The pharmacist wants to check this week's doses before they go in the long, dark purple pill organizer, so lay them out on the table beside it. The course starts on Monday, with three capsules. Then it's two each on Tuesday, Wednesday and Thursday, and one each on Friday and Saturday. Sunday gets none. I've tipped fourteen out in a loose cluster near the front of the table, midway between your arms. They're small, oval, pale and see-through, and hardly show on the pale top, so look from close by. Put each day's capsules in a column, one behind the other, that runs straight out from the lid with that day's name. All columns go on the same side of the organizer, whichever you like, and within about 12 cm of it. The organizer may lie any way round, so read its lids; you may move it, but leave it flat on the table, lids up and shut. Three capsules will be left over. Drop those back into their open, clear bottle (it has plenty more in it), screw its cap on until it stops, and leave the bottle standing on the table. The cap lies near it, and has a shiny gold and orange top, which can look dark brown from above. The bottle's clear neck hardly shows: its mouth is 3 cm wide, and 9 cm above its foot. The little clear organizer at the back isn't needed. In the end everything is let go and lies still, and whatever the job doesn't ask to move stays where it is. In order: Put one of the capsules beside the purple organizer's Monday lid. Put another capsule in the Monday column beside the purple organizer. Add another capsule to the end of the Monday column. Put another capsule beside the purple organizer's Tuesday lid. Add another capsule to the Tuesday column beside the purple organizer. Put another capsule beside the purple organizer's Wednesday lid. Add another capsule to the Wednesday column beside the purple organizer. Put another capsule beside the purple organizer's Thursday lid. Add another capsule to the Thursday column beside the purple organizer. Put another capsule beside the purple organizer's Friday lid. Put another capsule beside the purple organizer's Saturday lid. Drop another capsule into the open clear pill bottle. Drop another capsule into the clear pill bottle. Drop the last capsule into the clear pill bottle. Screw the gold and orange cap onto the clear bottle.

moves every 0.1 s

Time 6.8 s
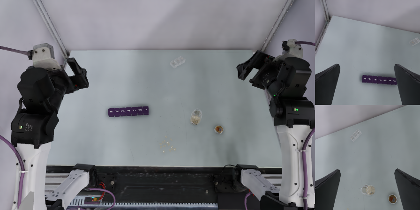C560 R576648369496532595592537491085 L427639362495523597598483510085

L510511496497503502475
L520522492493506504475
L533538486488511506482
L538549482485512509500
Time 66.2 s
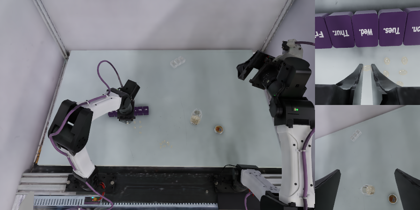C560 R576648369496532595592537491085 L460738366497596527600504499012

L504504507503502497490
L504502506502502497490
L503500505501502498490
L503499505501502498490
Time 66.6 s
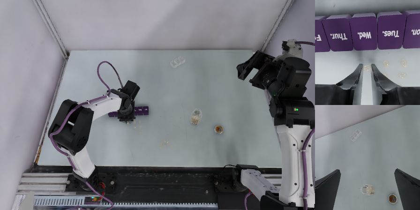C560 R576648369496532595592537491085 L460739366498596528600503499012

L503499505501502498490
L503499505501502498490
L503499505
L502498504
L501498504
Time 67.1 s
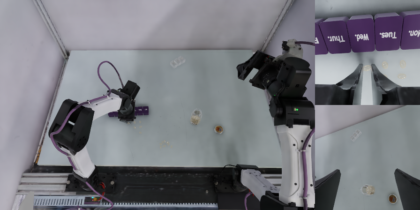C560 R576648369496532595592537491085 L461740367499596529600502497012

L500498503
L500498503
L500498503
L501498502
L501498502
L501498502
L501498502
L501498502
L501498502
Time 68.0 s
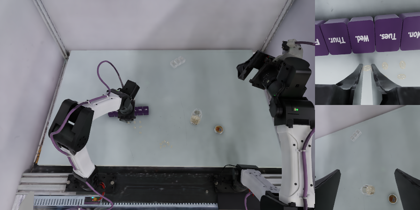C560 R576648369496532595592537491085 L461740367499596529600502497012

hold
hold
hold
hold
L500500499500500500514
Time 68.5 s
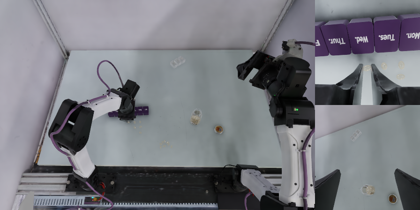C560 R576648369496532595592537491085 L461739368500596529600501497012

L500500499500500500513
L500500499500500500512
hold
hold
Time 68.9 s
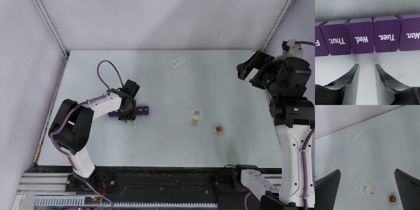C560 R576648369496532595592537491085 L461739368499596529600501497024

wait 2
L500497499
L500493499
L500486499
L500478499
L507472495500498500500
L514467490501496500500
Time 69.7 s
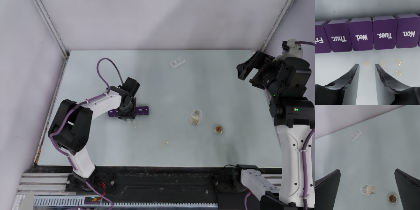C560 R576648369496532595592537491085 L462735368499596529600501498024

L532474476500490500500
L547482464500485500500
L555490457500479501500
L554495456500475502500
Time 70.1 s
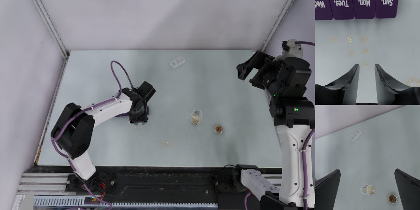C560 R576648369496532595592537491085 L478730358500596529600499505024

L552497460500471503500
L550502461500470504500
L548504460500470505500
L547503459500470505500
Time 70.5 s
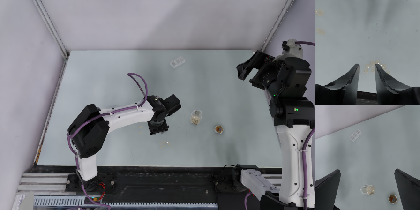C560 R576648369496532595592537491085 L499729346495596527597498526024

L540504464501472505500
L534507469501474506500
L514513480501480507500
L500517489501485507500
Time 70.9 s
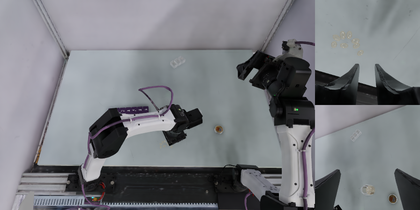C560 R576648369496532595592537491085 L514731336491596525590497543024

L489514496502490507500
L487508499502494506500
L487507499502497507500
L486507498502498507500
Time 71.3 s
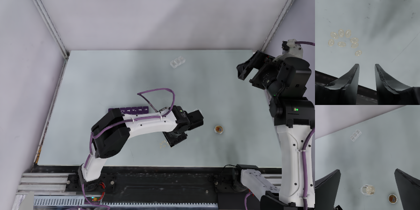C560 R576648369496532595592537491085 L514732336490596525587497549024

L486507498502499507500
L486507498502499507500
L486507498501500507500
L487507498500500506500
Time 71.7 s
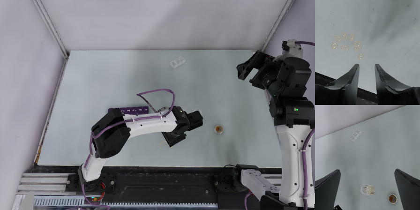C560 R576648369496532595592537491085 L513733337487596526586498550024

L492505498500501504500
L496503498
hold
hold
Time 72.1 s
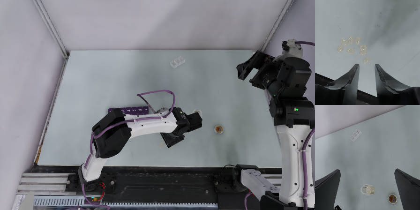C560 R576648369496532595592537491085 L510734336483595527587501550024

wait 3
L501504499
L500507499
L500510499
L502509500
L505509501
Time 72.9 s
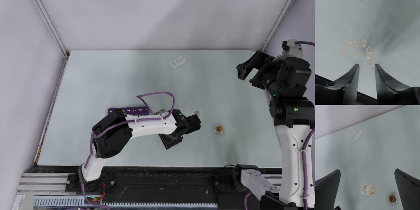C560 R576648369496532595592537491085 L508737335481595526587504550024

L506509502
L506511502
L505508502
L506505502
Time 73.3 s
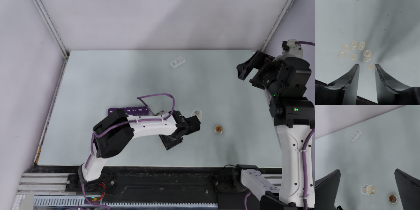C560 R576648369496532595592537491085 L509739335482595526587503550024

L505503501
L504502501
L504501501
L504501501
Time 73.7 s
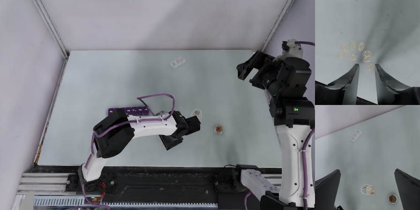C560 R576648369496532595592537491085 L509739336482595526587502550024

L504501501
L503501500
hold
hold
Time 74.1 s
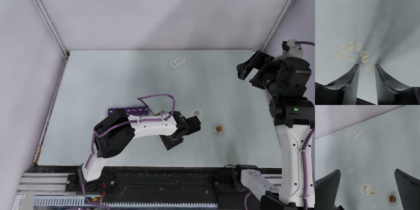C560 R576648369496532595592537491085 L510740336483595527587502550024

hold
hold
hold
L500499500499500500482
L500500500499499500482
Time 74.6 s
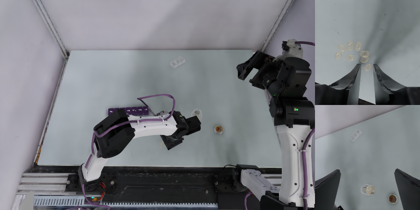C560 R576648369496532595592537491085 L510740336483595527587501550015

L500499500499499500488
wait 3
L502495500
L502491500
L502484500
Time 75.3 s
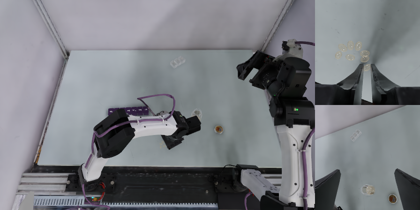C560 R576648369496532595592537491085 L510739336483595526587502550011

L502477500
L495471503500505500490
L488468506500510500490
L473472513500520499490
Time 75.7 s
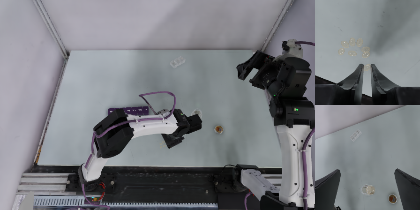C560 R576648369496532595592537491085 L509736336483595526589504546011

L462474521501528498490
L452479527501533497490
L454485529501537497490
L460490529502541496490
